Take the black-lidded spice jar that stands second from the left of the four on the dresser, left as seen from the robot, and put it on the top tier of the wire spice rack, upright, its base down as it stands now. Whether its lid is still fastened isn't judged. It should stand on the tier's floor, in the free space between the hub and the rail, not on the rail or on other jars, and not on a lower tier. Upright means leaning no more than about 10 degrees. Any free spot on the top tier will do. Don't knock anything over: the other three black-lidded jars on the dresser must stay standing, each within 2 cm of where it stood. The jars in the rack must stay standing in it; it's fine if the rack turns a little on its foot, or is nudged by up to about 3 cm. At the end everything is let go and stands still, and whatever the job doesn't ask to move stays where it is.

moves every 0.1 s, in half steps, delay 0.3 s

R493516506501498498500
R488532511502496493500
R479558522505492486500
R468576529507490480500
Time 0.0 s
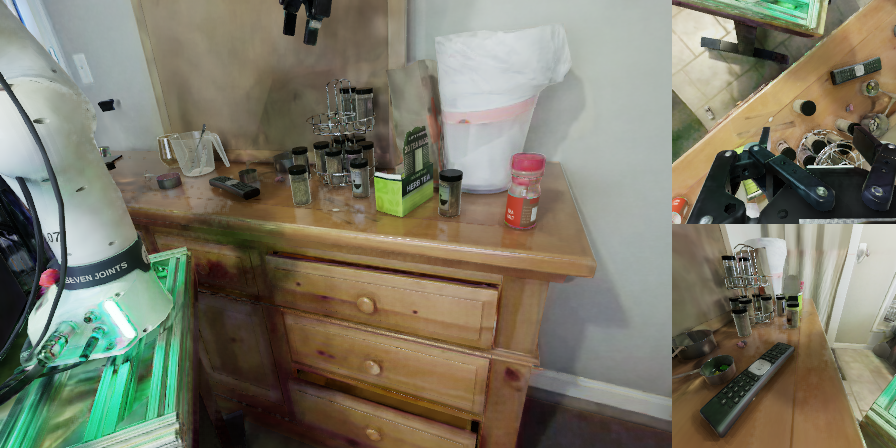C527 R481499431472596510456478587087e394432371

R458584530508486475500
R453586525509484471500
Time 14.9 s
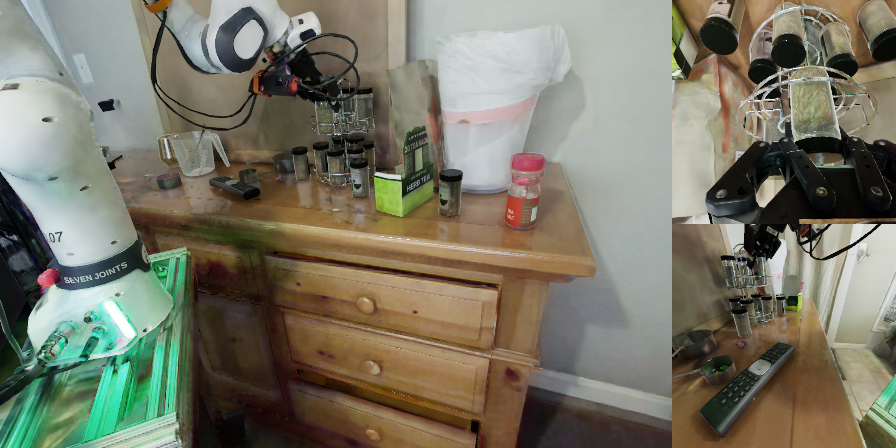C527 R493535481544576548427499569043e399432382

R499504496498500501523
R498502499498500501517
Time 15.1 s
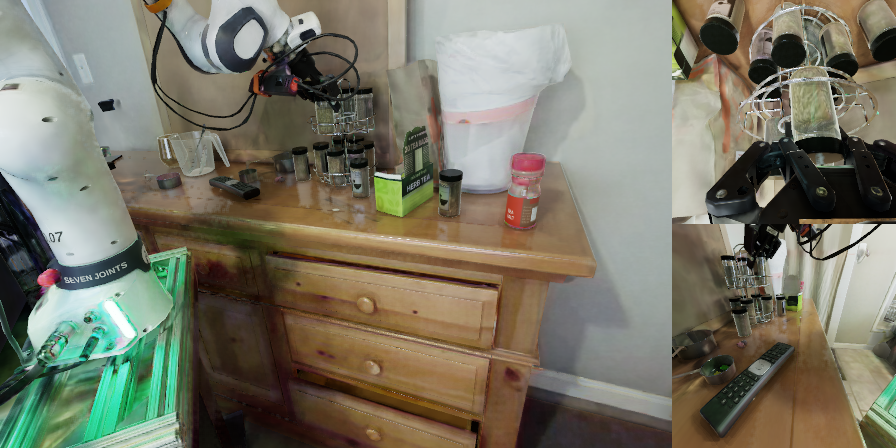C527 R493535481545576548427499569043e399432382

R497500503500498500507
R495498505
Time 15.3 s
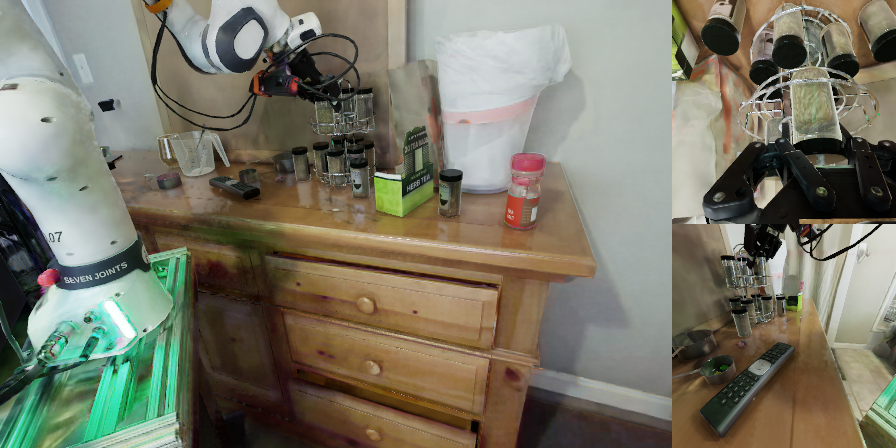C527 R493536480545576547428500569059e399432382

R497498505
R497498503
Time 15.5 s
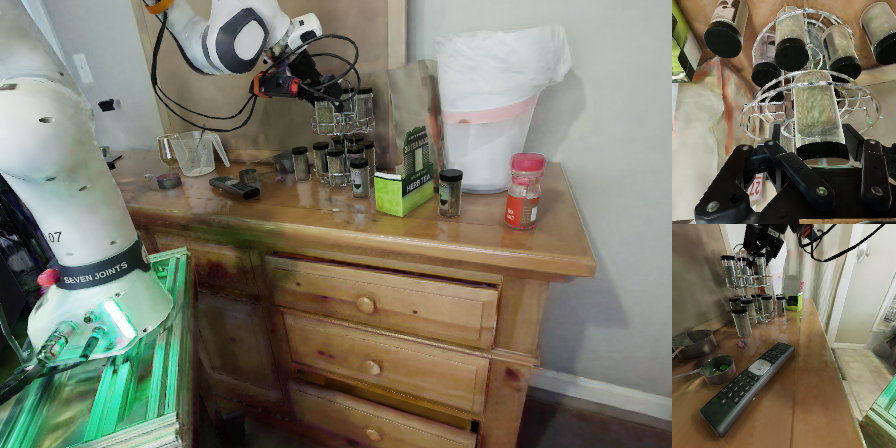C527 R493536480545576547428500569066e399432382

R499498502
hold
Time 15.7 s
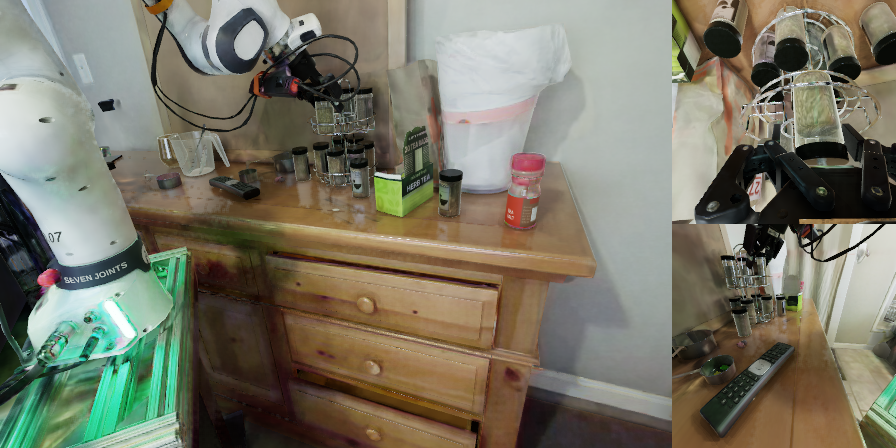C527 R493536480545576547427500569066e399432382

hold
hold
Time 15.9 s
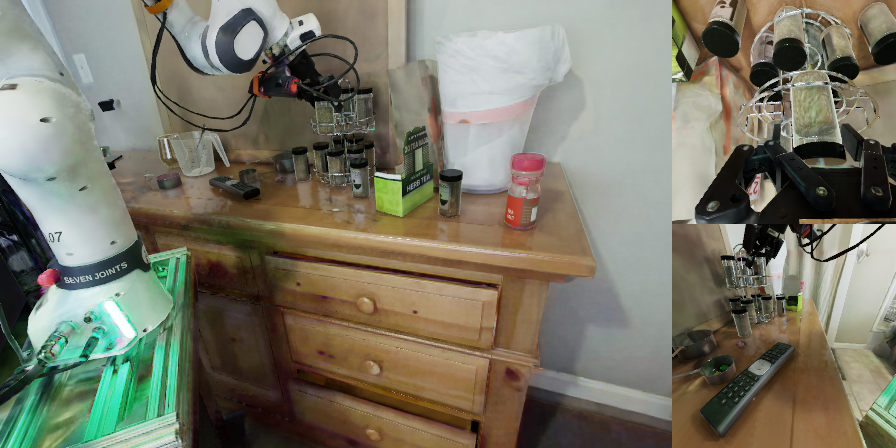C527 R493536480544576547427500569066e399432382

R494488493
R488476485
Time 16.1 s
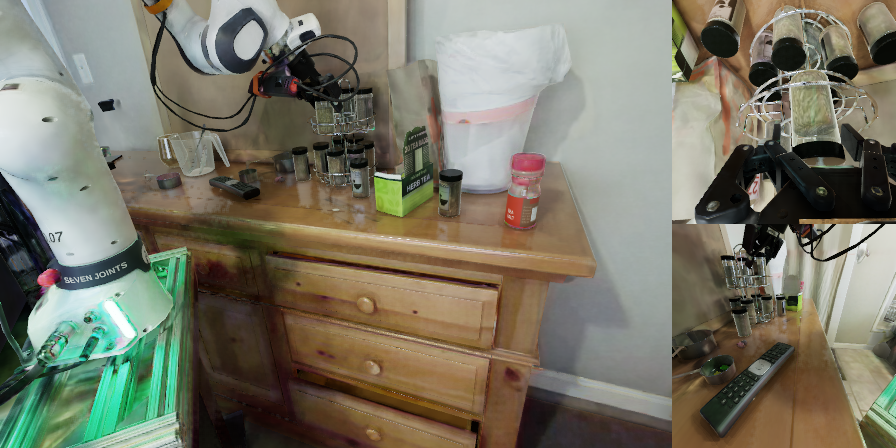C527 R493536480544576548427499569066e399432382

R471446466
R451420449
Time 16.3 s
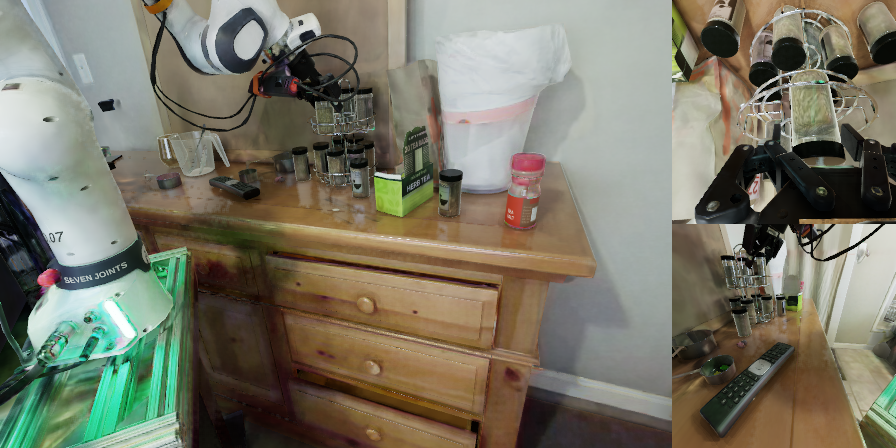C527 R493536480544576548427499569066e399432382

R440406437
R434402430
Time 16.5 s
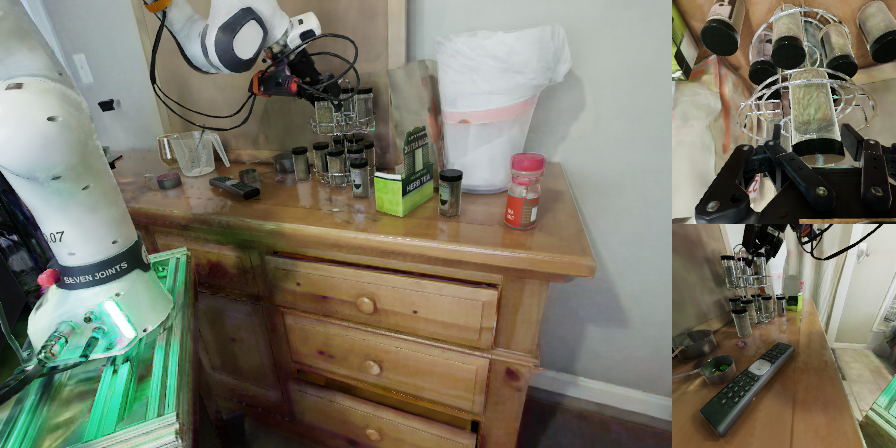C527 R493534480544576548427499568066e397432380

R447432441
R462462456
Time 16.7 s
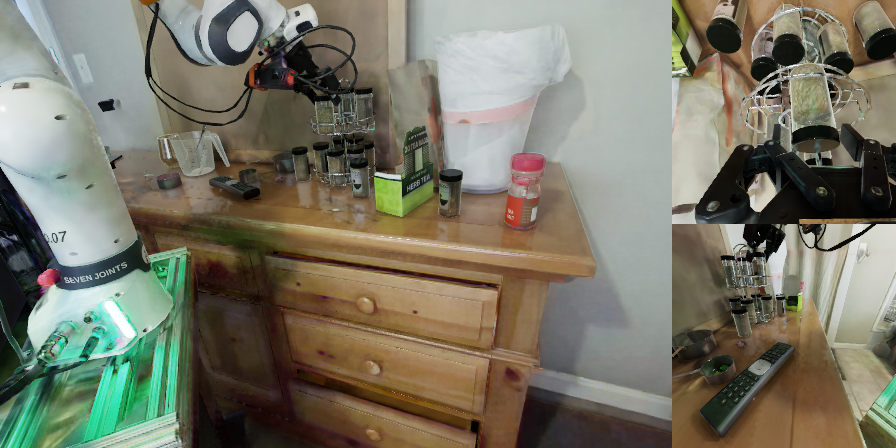C527 R491530478544576548427499568066e394432377

R476490471
R487504481
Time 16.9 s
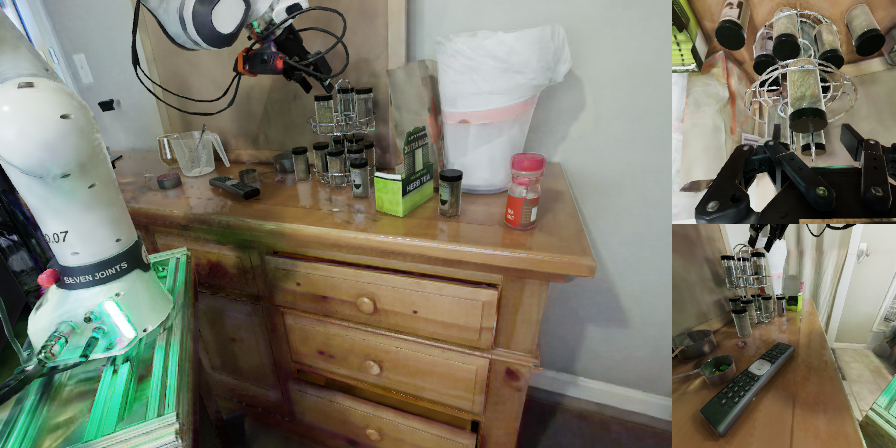C527 R487523475544575549427499568066e386433370

R493506487
R493504489
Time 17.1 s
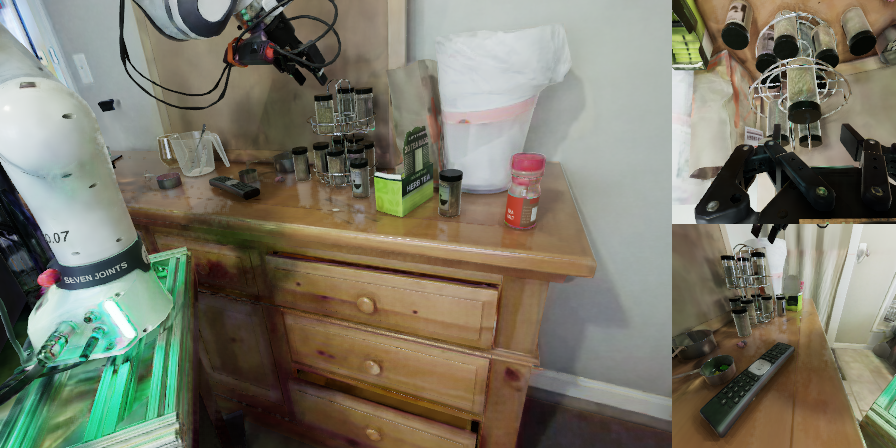C527 R485519472545575549427499568066e381434366

R496500491
R496496493
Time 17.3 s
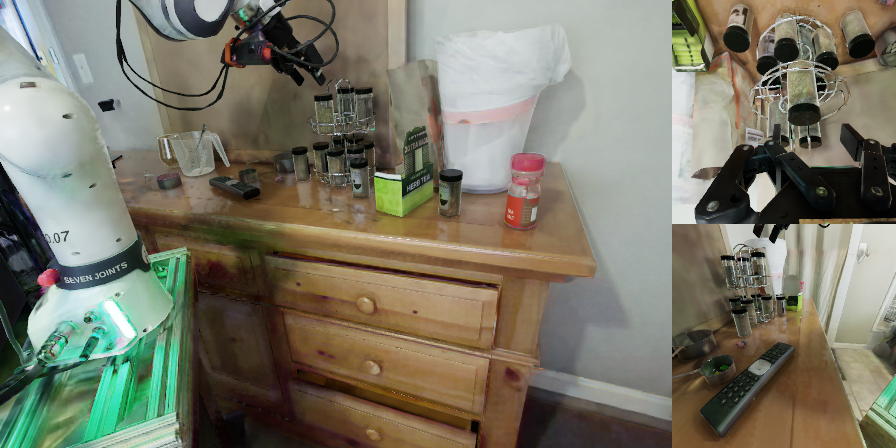C527 R484520471545575548427499568066e380434365

R498496494
R499496496
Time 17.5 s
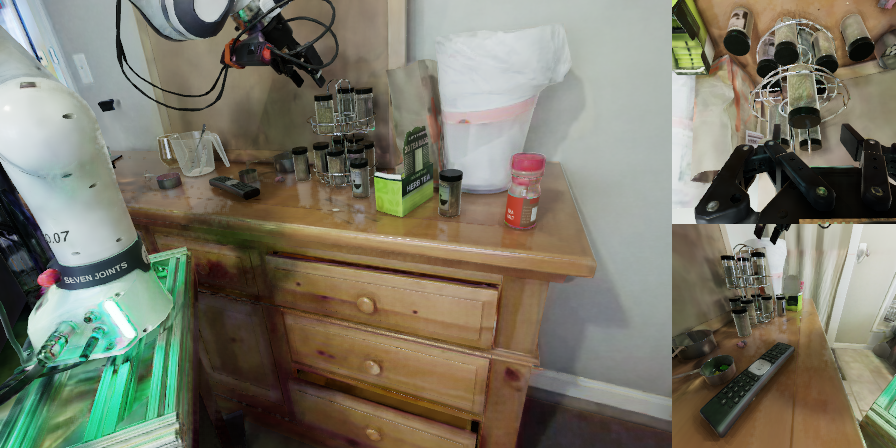C527 R484520471544576548427499568066e380434365

hold
hold
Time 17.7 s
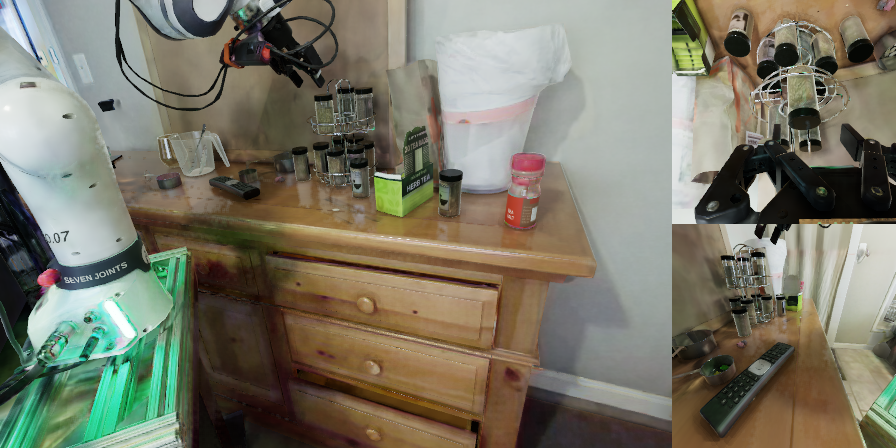C527 R483520471544576548427499568066e379435364

hold
hold
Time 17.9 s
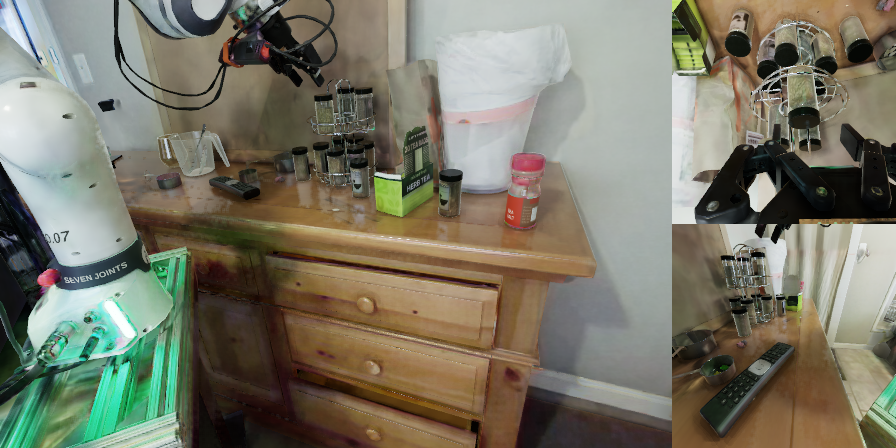C527 R483520470544576548427499568066e379435364

hold
hold
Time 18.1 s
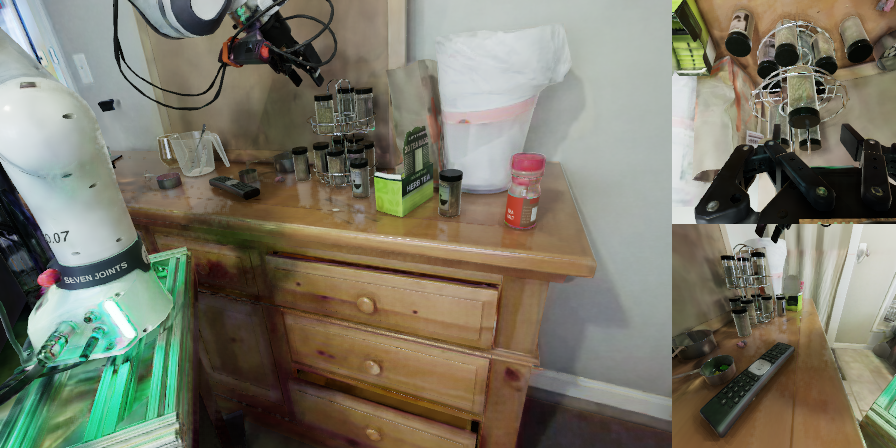C527 R483520470544576548427499568066e379435364

hold
hold
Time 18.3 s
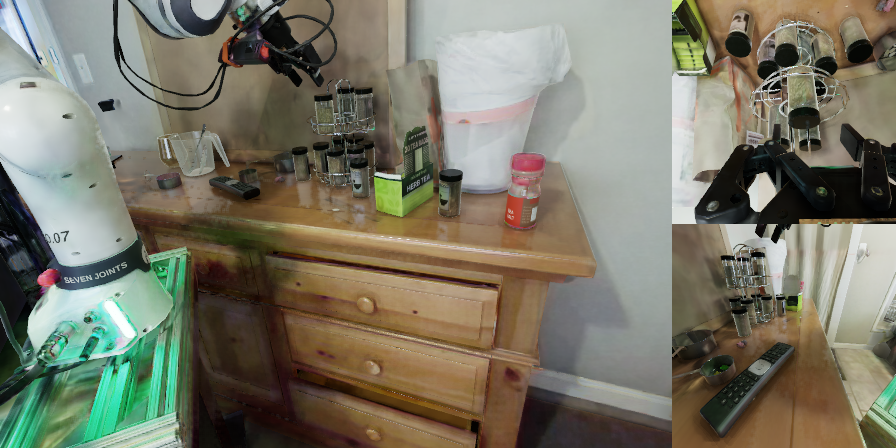C527 R483520470544576548427499568066e379435364

hold
hold
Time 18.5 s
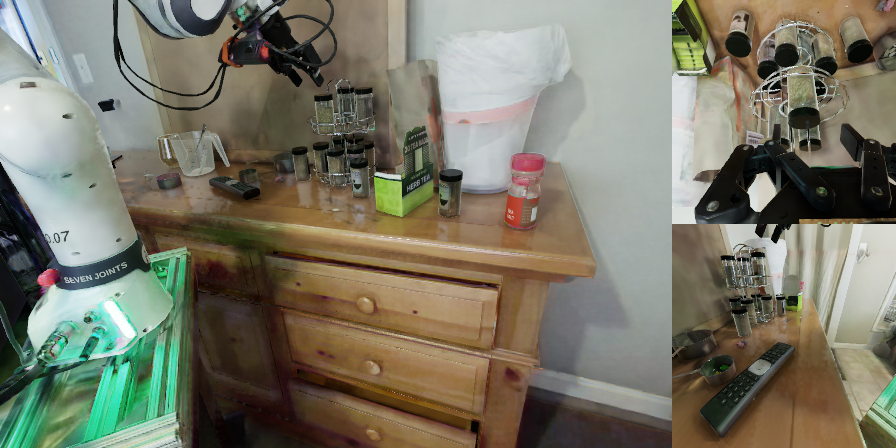C527 R483520470544576548427499568066e379435364

hold
hold
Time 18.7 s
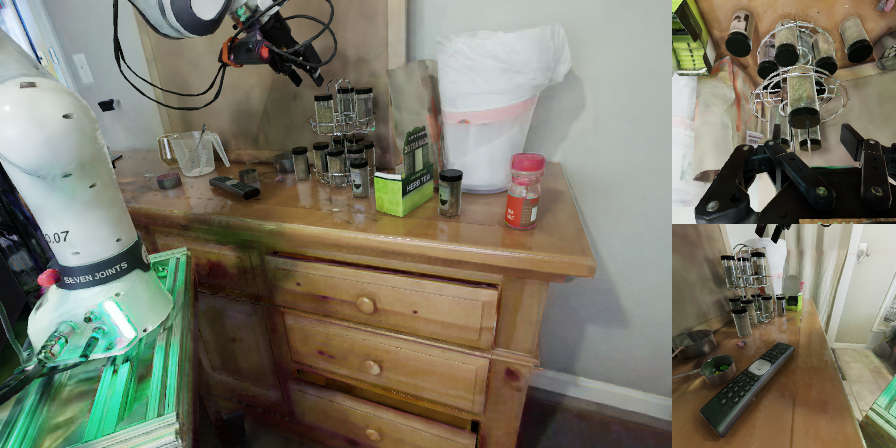C527 R483520470544576548427499568066e379435364

hold
hold
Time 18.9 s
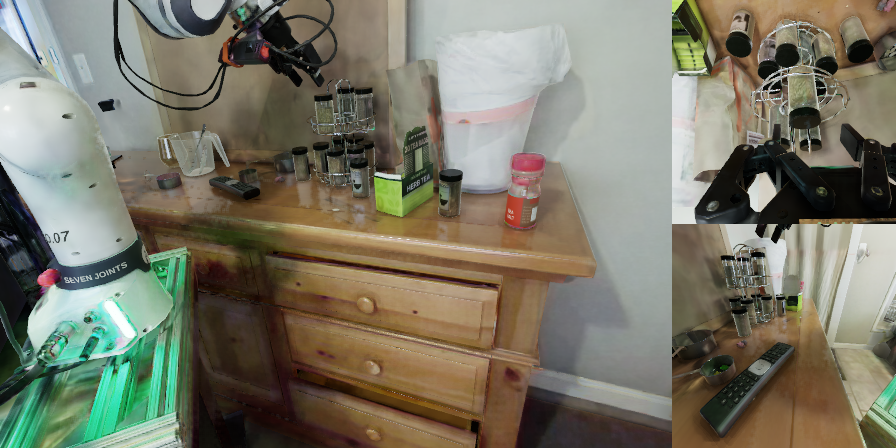C527 R483520470544576548427499568066e379435364

hold
hold
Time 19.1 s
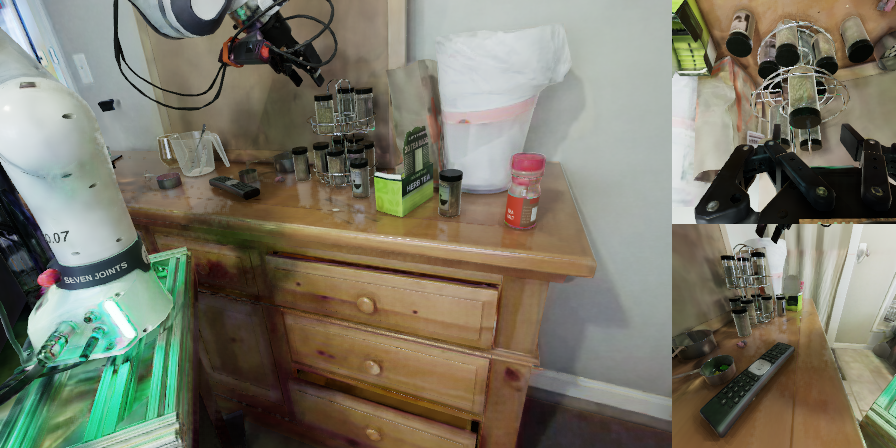C527 R483520470544576548427499568066e379435364

done
